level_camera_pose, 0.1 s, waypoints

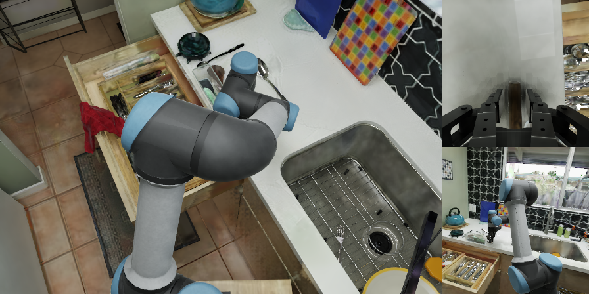R 67 1030 709, 0 100 0, -94 0 -34, 27. Camera 1058, 0 86 51, 100 0 0
R517757427500600500406500466027

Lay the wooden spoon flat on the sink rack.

R517758427
